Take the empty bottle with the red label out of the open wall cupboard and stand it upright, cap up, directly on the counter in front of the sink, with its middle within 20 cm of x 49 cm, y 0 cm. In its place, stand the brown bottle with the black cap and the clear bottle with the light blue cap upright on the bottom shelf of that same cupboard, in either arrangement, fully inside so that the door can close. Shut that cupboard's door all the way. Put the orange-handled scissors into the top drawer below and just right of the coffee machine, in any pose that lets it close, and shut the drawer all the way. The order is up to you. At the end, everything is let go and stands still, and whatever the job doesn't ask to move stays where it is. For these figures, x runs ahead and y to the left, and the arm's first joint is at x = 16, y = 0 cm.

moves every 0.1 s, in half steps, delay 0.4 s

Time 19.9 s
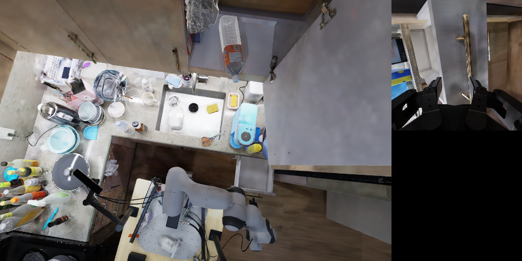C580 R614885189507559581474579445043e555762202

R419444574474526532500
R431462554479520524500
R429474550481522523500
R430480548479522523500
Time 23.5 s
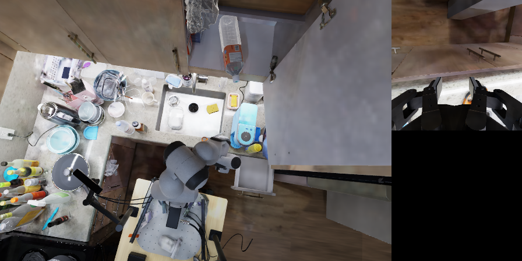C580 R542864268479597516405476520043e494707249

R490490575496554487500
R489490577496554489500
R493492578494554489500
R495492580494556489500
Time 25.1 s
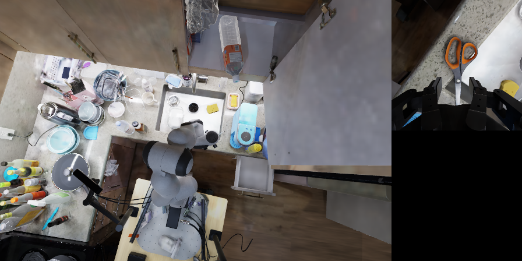C580 R534861296507599508452496588043e475709256

R519508520494504497500
R519508516
R518508514
R517508516
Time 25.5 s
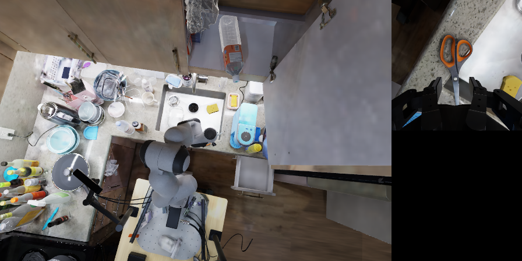C580 R533861299509599506457498590043e473710258

R515506515
R512506510
R505506505
R500504500
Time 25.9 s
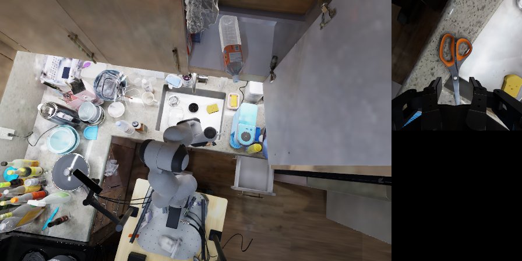C580 R535861300509599505458499591043e472711260

hold
R496498497
R496496499
R496496499
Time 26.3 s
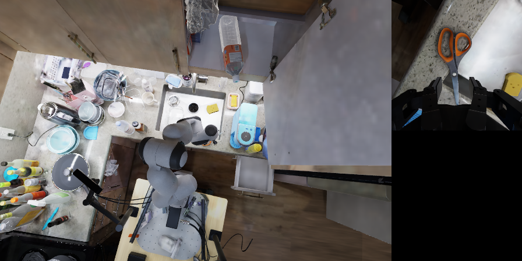C580 R536862301510599503458501591043e470713262

R496496499
R496496499
R496496499
R496496499
R496496499
R506524501
R514546503
R519564506
R529562506
R533564506499496496500
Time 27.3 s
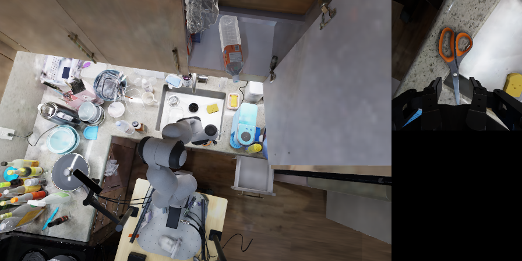C580 R536863301510599503458502591043e471714263

R532562504497496493500
R526560505497494493500
R524554505495494493500
R522550504495494493500
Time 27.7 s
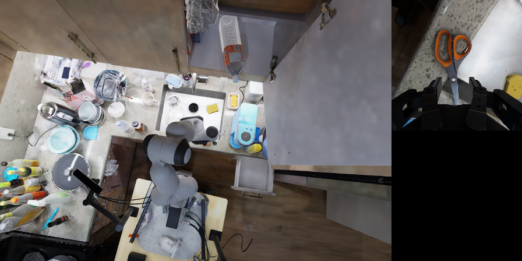C580 R537869301507600506460498592043e475717267

R520540504497496495500
R518538503497496495500
R516538501499496496500
R516538501499496496500
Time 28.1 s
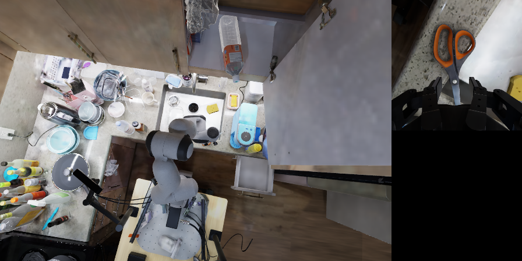C580 R538873301508600505459498591043e477720271

R516536501499494496500
R516532501497494495500
R516528501497496495500
R514524501497496495500
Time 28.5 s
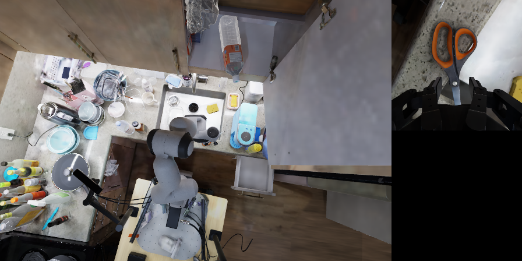C580 R538876301508600505460498591043e477723273

R512522500497496495500
R512522500497496495500
R512522500499496496500
R510520500499496496500
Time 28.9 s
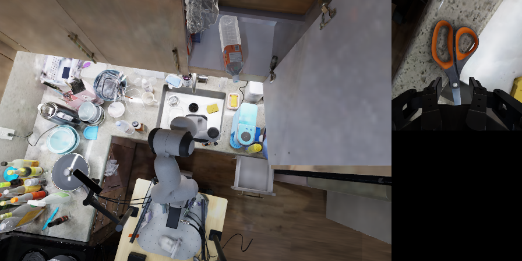C580 R539877301508600505459499591043e478724275

R510516500
R508510500
R504502503
R500496502
R497492504
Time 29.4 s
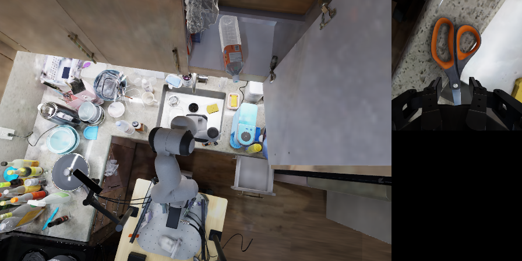C580 R540880301509599504458500591043e478726276

R496492501
R496492501
R496492501
R496492501
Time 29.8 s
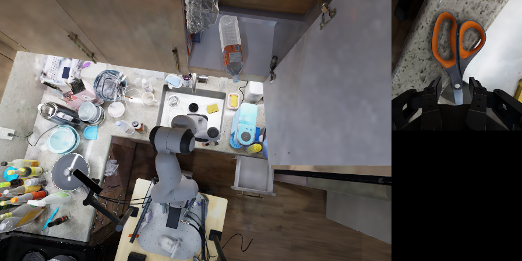C580 R541881301510599504457501590043e479727278

R496492501
R496492501
R496492499
R496494499
R496494497
R495496495
R495498493
R498500491
R497500493
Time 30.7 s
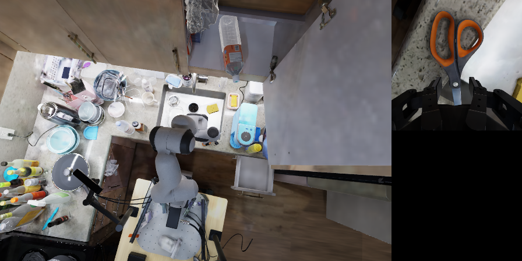C580 R541880302510599505457500590043e479727277

hold
hold
hold
hold
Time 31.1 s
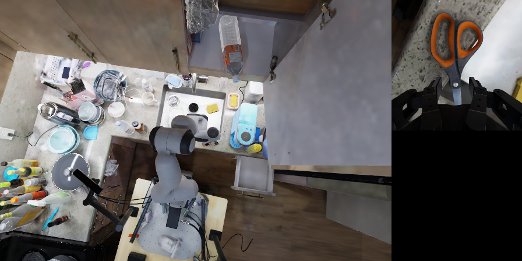C580 R540880301510599505458500591043e479727277

R500500502500500500460
R500500502500500500460
R500500502500500500460
R500500502500500500473
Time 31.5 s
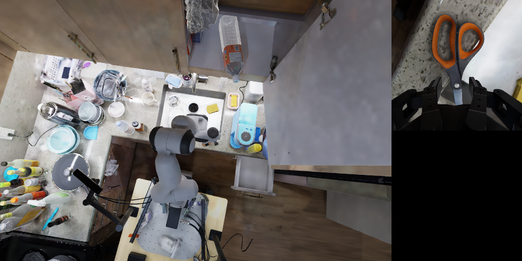C580 R540880301510599505458500591043e479726277

R500502500500500500478
R500502500500500500478
R500502500500500500478
hold
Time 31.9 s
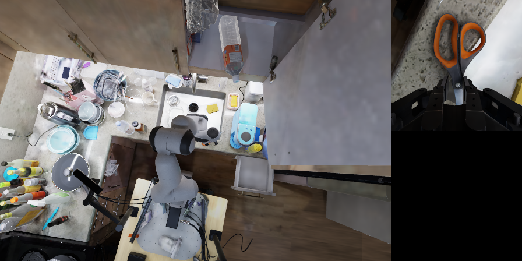C580 R540880301510599505458500591022e479726277

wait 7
R494456499
R489410496
R497384463505496505490
R497372430512496510490
R498402404517494518490
R505434391518492522490
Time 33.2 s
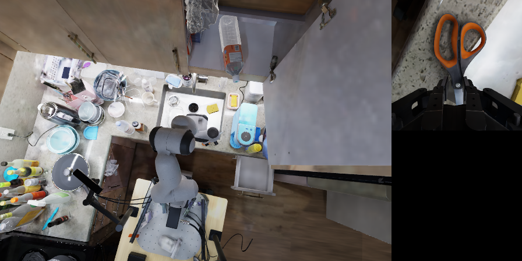C580 R542876301512599504456502590022e479722272

R512458394519490520490
R512476427515494515490
R519482434516494513490
R520486437516494513490
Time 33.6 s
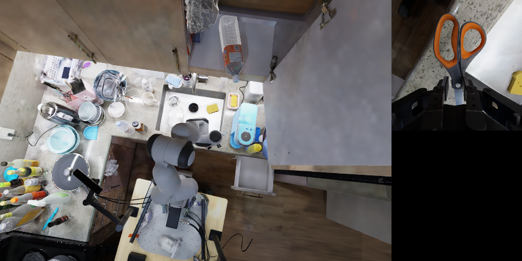C580 R543863291508599509454496588022e481712261

R524486427516492513490
R521488441514494511490
R522484437516496511490
R523482435518494514490
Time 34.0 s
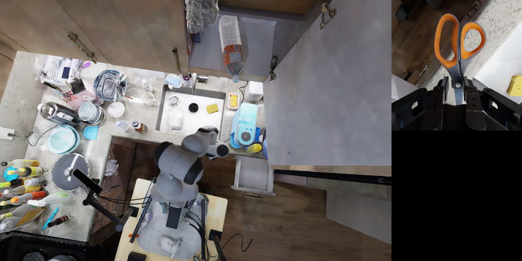C580 R546861279501599515450487586022e489706250

R526482426518492514490
R522482439514494511490
R525482434514494511490
R523484431516492511490
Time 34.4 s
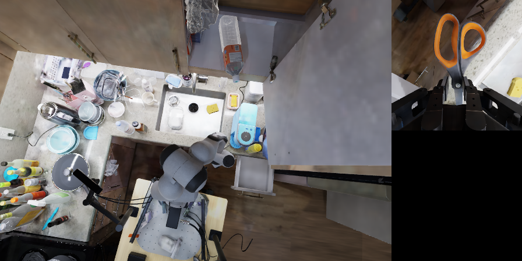C580 R550860268496598521448480583022e494705244

R527484422516490513490
R524486437514492511490
R539488436512494510490
R549490436512494510490
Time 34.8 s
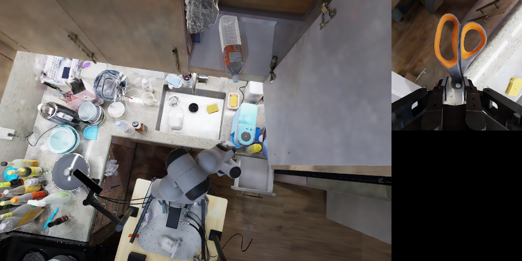C580 R554859257489596528447471579022e499704239

R559496428512494510490
R549502434504494509490
R557514425500496510490
R563524425498494512490
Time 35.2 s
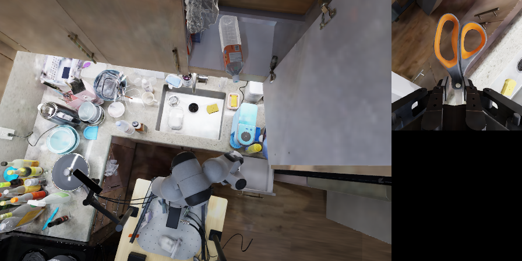C580 R557857249485593535446463576022e502704235

R572530422499494514490
R560532432495494513490
R565540439493496513490
R569546448493498513490
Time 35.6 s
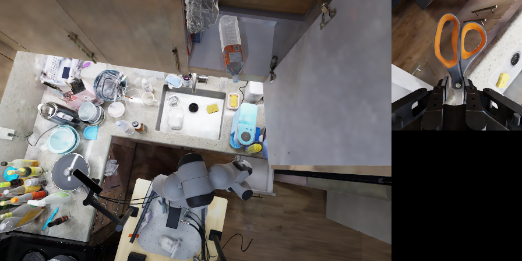C580 R565856242484589542446456572022e508706235

R580548452495500513490
R565544459496500511490
R572548463496502509490
R577554470496506509490
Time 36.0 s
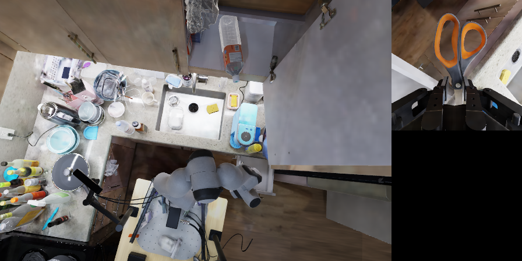C580 R575858234481588544447453571022e518713240

R586556476497508507490
R569550479497506507490
R571554481496508509490
R576556484496510509490
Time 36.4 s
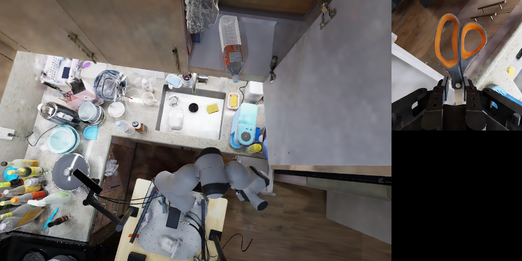C580 R584861231480587545449452571022e526719242

R588558486496512509490
R570550487496510511490
R574552486496512511490
R578556486496514511490
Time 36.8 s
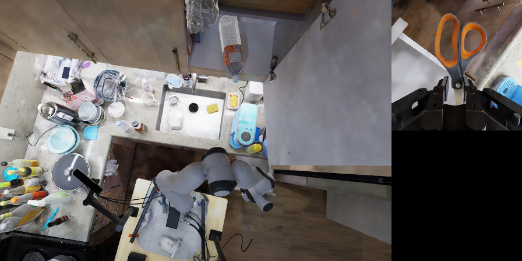C580 R595866230482587546450452572022e533726243

R584556488496514511490
R570552487496512511490
R563550488496512511490
R553546488496510511490
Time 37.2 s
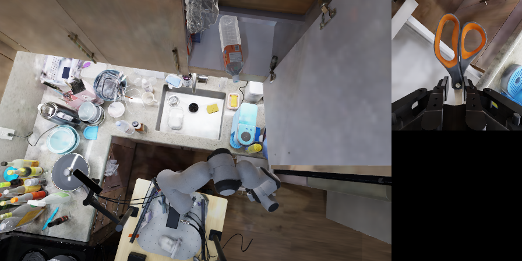C580 R605870229484587547453451574022e540734242

R549542489496510511490
R543538490496510509490
R536536491498510510490
R530532492498508510490
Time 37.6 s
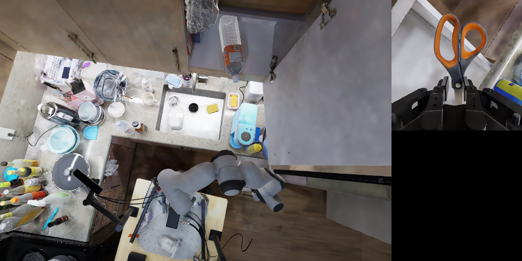C580 R615875229485587548456451576022e545741241

R524530490498508510490
R524528490496508509490
R522528490496508511490
R522528492496508511490
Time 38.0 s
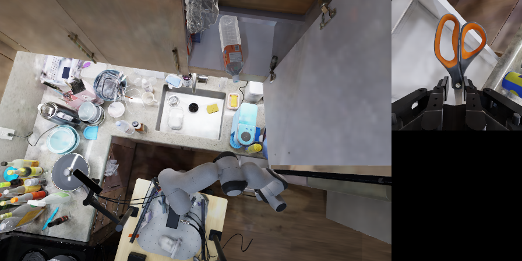C580 R620877228486587548458451576022e548745239

R516526493496506509490
R510526492496506509490
R506522491498506510490
R504520491498506510490
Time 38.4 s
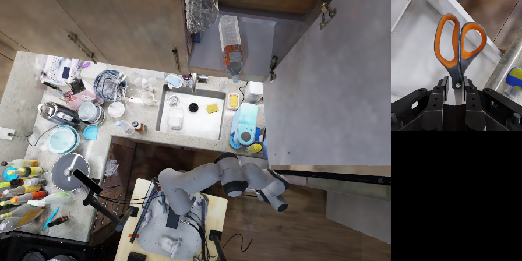C580 R623878228487587548459451577022e549747239

R504520491498506510490
R502518492496506509490
R502518492496504509490
R501514494497502507490
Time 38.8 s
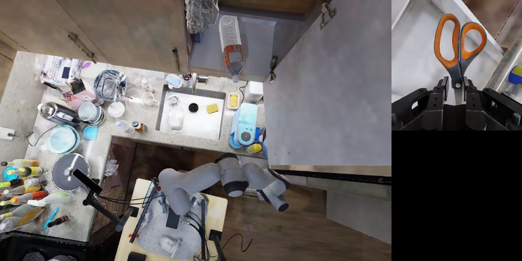C580 R624879228487587548459451577022e550749238

R499508496
R499502496
R497496495
R496492497
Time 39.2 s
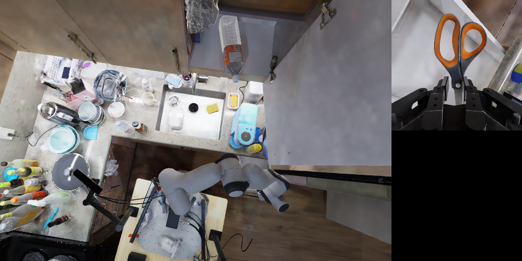C580 R625881228485586548463450578022e551751238

R496492497
R496492497
R496492499
R496492499
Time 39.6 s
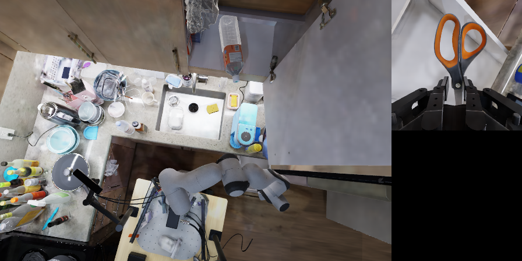C580 R625883228484586548464450579022e551753238

R498492502
R498494502
R497494504
R497494504
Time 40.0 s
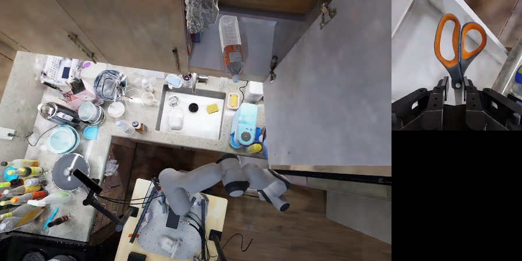C580 R625882227483587547464450579022e551753238

R495496503
R496498501
R494500501
R494500501
R494500501
hold
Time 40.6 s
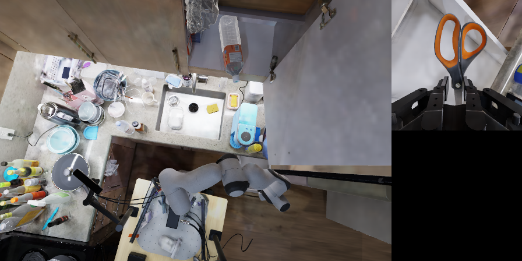C580 R625881227484587547463450579022e551752238

hold
hold
hold
hold
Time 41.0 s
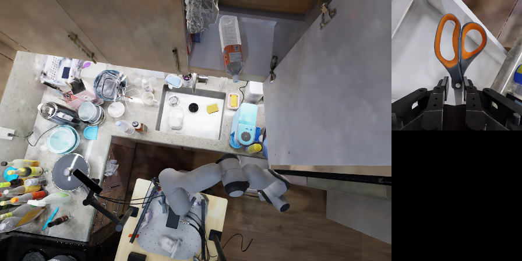C580 R625882227483586547464450579022e551752238

hold
hold
hold
hold
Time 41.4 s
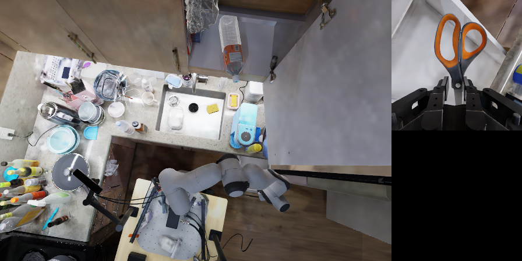C580 R624881227484586548464450579022e551752238

R502502498
R504532503
R503562507
R504580511
R506602509
R513612507
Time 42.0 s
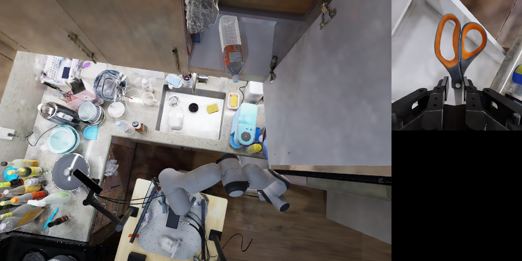C580 R624881228483586548464450579022e551752238

R522610504
R528588501
R530578502505502495490
R530568502505502495490
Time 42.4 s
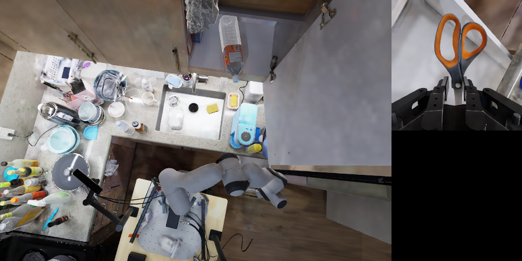C580 R621892230482587546464451579022e552757238

R530562504505502495490
R528558503505500495490
R528554503505500495490
R526550503505502495490
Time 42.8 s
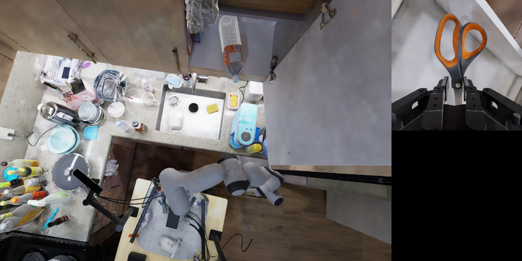C580 R622900231482587545464451580022e554763238

R526546503505502495490
R524546503505502495490
R524544503505502495490
R522542502505502495490
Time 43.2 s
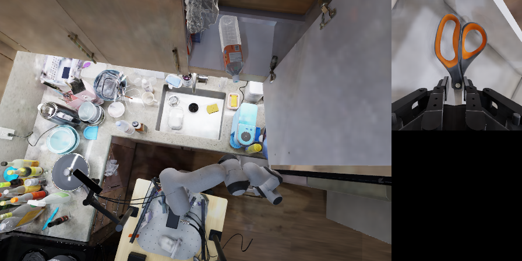C580 R622905232482587545464451579021e555767237

R522536500505502495490
R522532500505502495490
R523528498505502495490
R523526498505502495490
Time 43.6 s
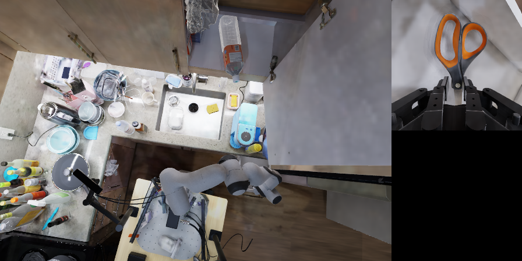C580 R622908232482587545464451579021e555769237

R521524498505502495490
R520526500505502497490
R518524499505500497490
R514518501
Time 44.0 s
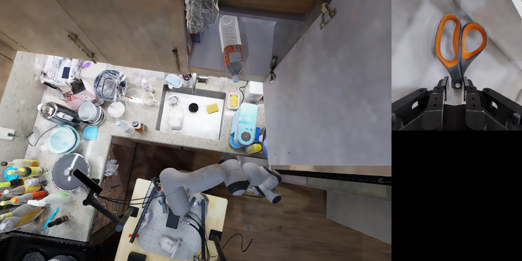C580 R623908232482587545464452580021e556770237

R510508502
R505498505
R501494504
R497494504
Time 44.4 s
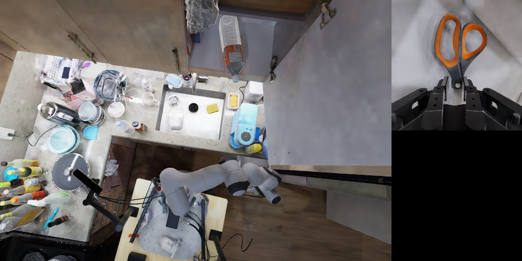C580 R624912232484587546464451580021e556773236

R496494501
R496494501
R496494499
R496496499
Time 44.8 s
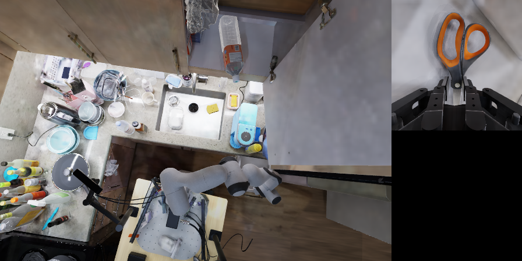C580 R626912232484587547463450579021e557775235

R496496499
R496496499
R496496499
R496496499500502500515
R496496499500502500515
R496496499500502500515
R496496499500500500509
R496494499
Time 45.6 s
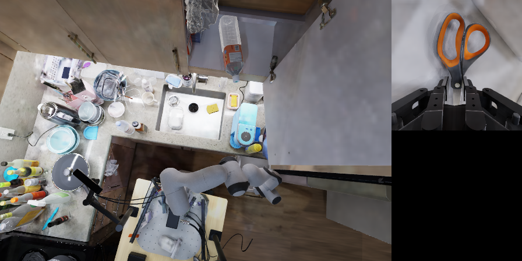C580 R626912232484587547463450578024e557775235

R498494500
R498494500
R500496500
hold
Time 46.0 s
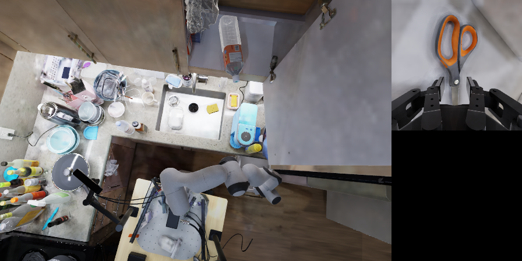C580 R625912232484586548463450578035e557775235

hold
hold
hold
hold
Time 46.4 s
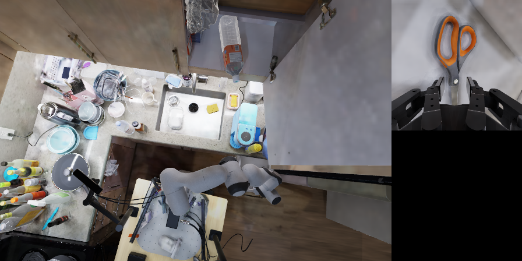C580 R625911232484586548463450578035e556773235

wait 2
R496454489
R494408477
R493364462
R489332453500498498500
R479348439502488488500
R471376429504476478500
R461428425503468472500
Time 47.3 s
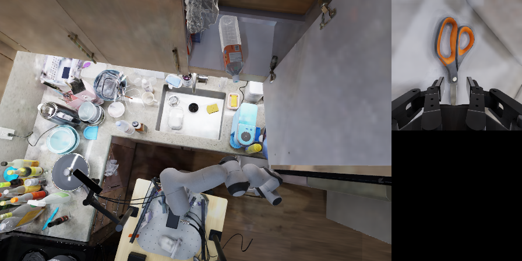C580 R626905230485587548463450579035e556768235

R459470425504464468500
R465496426502462466500
R474508426503462464500
R483506430506462460500
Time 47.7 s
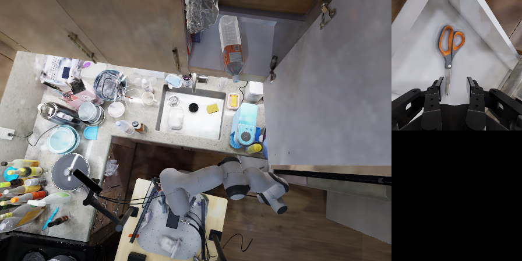C580 R624883219490587549449454572035e553752233

R490502433508464459500
R494498436508464457500
R496496436508466457500
R496494436508466457500
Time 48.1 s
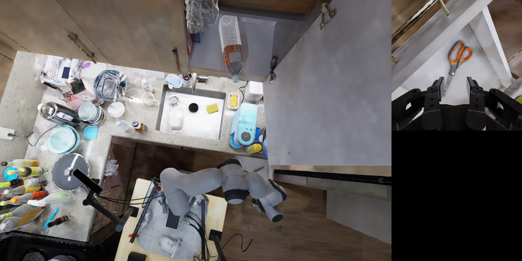C580 R618884208494587548427463558035e552747228

R496494436508466457500
R496494434508466457500
R496496434508466457500
R497502432510466457500
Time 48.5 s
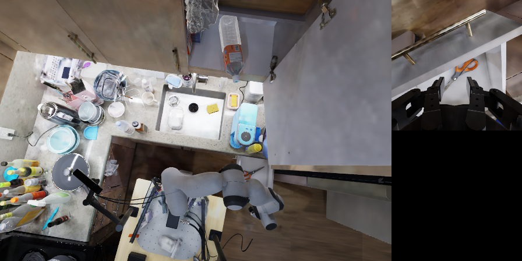C580 R616884200501586551413476542035e552746222

R495510432512464460500
R498536445514474468500
R502564456514482478500
R509592465513488486500
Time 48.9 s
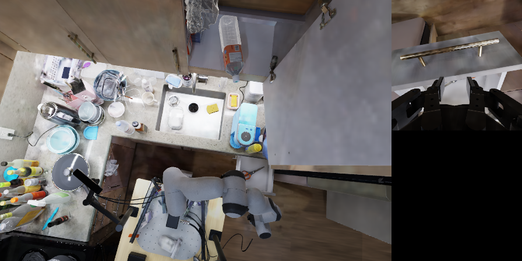C580 R613885189508583555403494523035e552745214

R517590475510492492500
R520604481511498498500
R523610488510500502500
R523616488511504504500
